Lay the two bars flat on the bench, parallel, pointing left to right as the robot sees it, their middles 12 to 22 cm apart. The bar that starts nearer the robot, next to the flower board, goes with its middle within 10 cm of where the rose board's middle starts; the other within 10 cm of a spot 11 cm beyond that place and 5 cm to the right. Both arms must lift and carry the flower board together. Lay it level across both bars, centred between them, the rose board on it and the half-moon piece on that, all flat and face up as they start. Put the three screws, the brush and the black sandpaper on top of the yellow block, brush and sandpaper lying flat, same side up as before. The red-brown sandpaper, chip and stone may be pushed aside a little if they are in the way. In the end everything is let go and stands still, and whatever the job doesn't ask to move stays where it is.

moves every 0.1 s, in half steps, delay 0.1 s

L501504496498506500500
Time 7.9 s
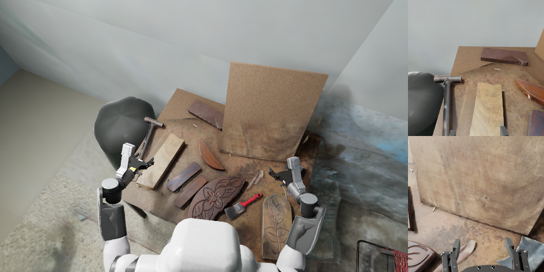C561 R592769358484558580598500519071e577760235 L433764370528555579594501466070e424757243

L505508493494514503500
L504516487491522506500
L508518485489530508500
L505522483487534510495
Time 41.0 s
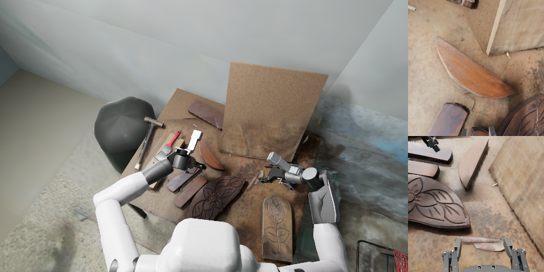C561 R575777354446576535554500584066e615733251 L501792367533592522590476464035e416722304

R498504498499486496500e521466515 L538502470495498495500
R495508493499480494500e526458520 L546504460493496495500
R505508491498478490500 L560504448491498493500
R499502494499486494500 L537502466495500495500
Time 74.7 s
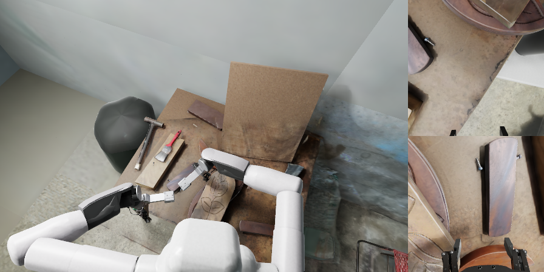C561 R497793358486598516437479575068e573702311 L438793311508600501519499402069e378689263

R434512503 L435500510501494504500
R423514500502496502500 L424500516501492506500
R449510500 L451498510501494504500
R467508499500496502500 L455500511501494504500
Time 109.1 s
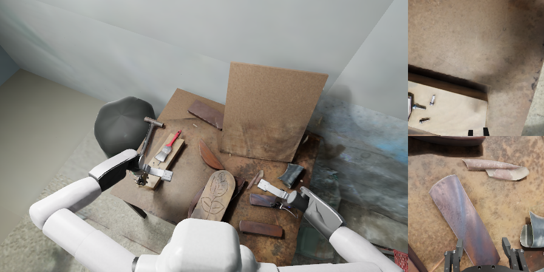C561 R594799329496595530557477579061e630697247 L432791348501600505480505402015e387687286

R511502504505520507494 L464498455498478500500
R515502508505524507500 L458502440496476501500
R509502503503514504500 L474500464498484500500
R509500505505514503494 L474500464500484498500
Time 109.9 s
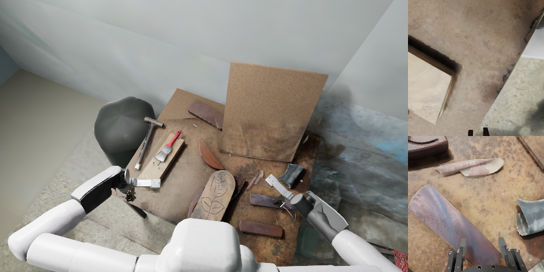C561 R597799331497593537577478560050e630696244 L418793329500600502508502400015e379689266

R511502508507522507495 L466500453498480500500
R515504504507524505500 L459502444498476500500
R513502508509528507494 L466500453498478498500
R513504508511532508494 L471500458498480498500
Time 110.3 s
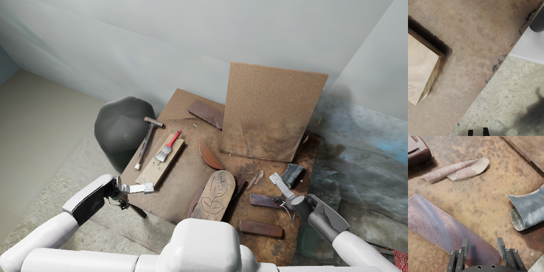C561 R600799333499590543587479545045e630696243 L412793320500600501521501402015e377691256

R515504508513534508491 L484500478500490500500
R515506504513534506494 L495498493
R515506504513534504491
R511508504513534504494
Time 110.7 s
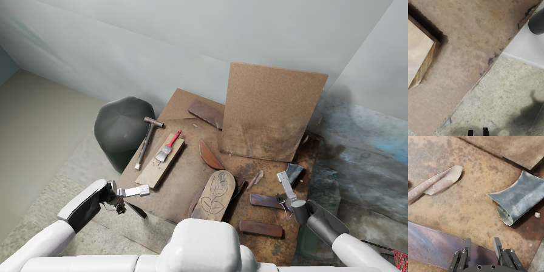C561 R604799335507585552596480519035e630696243 L409794316500600500527500404015e377691250

R509508505513534504493
R509508505515534504500
R509508507514534502500
R509510505512532502500
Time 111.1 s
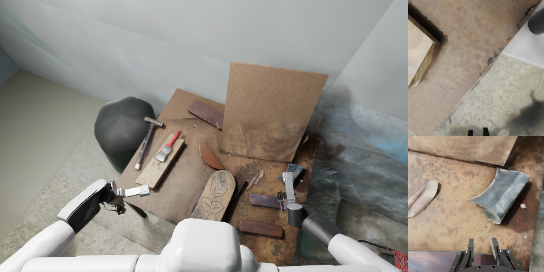C561 R607799337520579558598481491027e630699245 L409793315500600500528500404015e377691249

R507510507514532502500
R513510506514534498500e490546514
R509510505512534498500e486552516
R507512503512532500500
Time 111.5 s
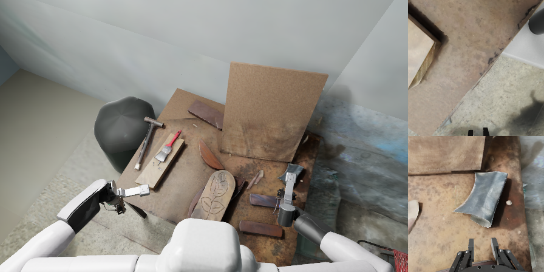C561 R611800340536572559592483465027e628706249 L409793316500600500528500404015e377691249

R502510502508520499500
R503506504508518499500
R509504507510522496500
R507504507508520497500
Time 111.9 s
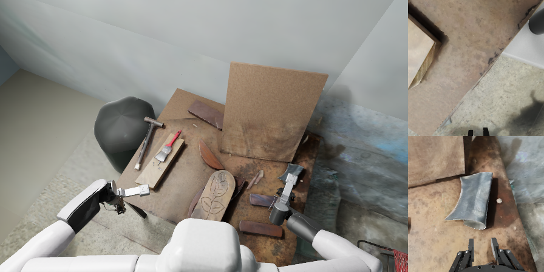C561 R612801340547567557584485448027e626713252 L409793316500600500528500404015e377691249

R503504508508518499500
R505502507508516497500
R501504504504508497500
hold
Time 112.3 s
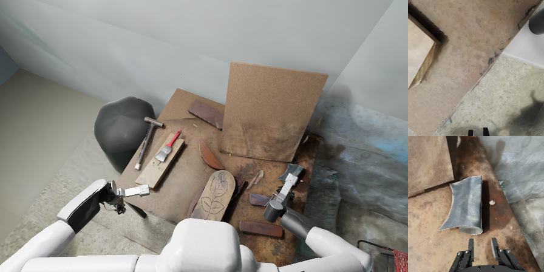C561 R614801341555563554577486438027e624718255 L409793316500600500528500404015e377691249

hold
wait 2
R512512510
R522526523500502500500
R531536529
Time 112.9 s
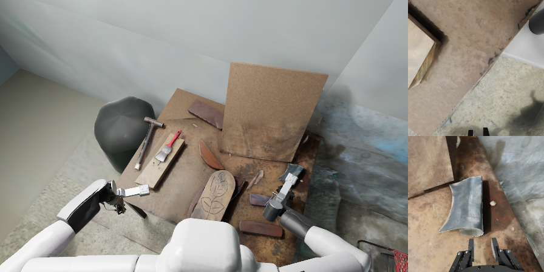C561 R615803343556563554577486437027e623719256 L409793316500600500528500404015e377691249

R532540535
R529532528
R522522521
R510512511
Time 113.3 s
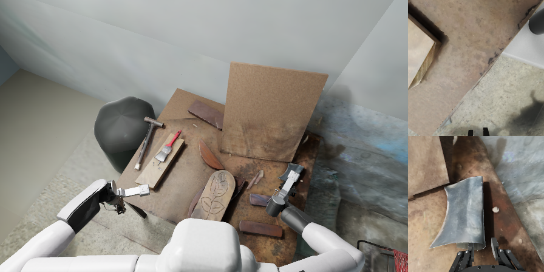C561 R621810348556563554576486437027e621723258 L409793316500600500528500404015e377691249

R503504504
R496500503500500502474
R498500502500500502474
R498500502500500502486
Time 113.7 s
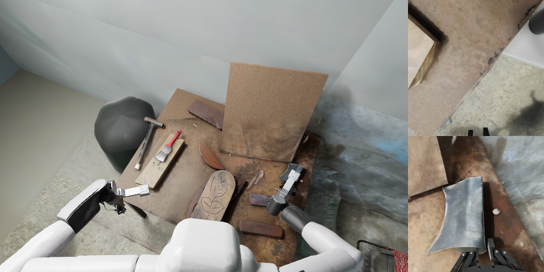C561 R622811349556563553576486437010e620723259 L409793316500600500528500404015e377691249

hold
hold
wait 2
R498486502
R498472502
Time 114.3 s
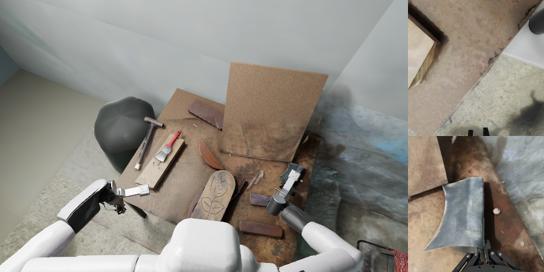C561 R622811349556564553576486437003e620723258 L409793316500600500528500404015e377691249

R500452500
R500442498
R501450496
R499464492
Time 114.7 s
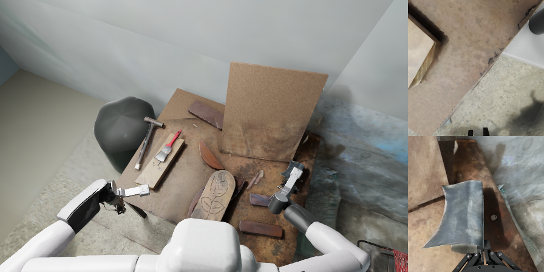C561 R621802349555563554576487437002e623719257 L409793316500600500528500404015e377691249

R501482494
R501496496
R503502493
R503502493
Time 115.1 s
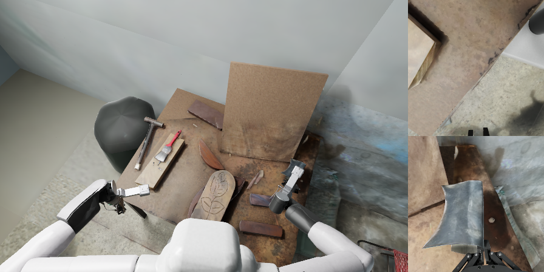C561 R621798349555563554576487437002e624717256 L409793316500600500528500404015e377691249

R503502493
R501502496
R499502496
hold
hold
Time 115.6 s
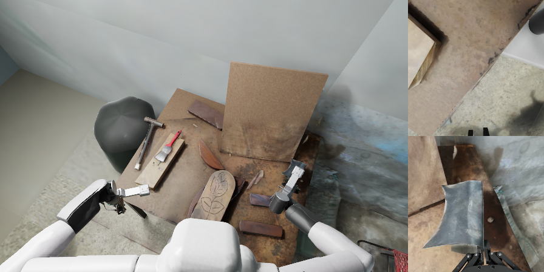C561 R621798349556563554576487437002e624717256 L409793316500600500528500404015e377691249

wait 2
R480494501500494498499
R460488504500488498499
R440482508500482498499
R431478509500480498499
R426478508500480498499
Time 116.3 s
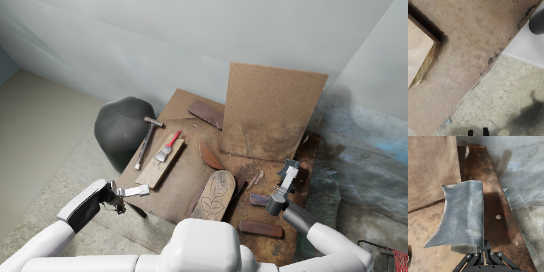C561 R613796349552563558581484444002e624717256 L409793316500600500528500404015e377691249

R426480508500480498499
R426482508500478498499
R425482510500478498499
R451488508500486498499
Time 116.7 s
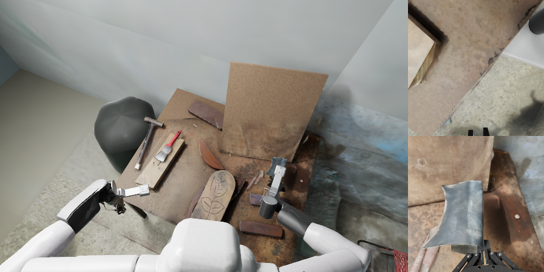C561 R598793350544563564588482457002e623718258 L409793316500600500528500404015e377691249

R449488508500486500499e492518499
R436486506500482498499e490522500
R422486504500478498499
R448492504502486500499
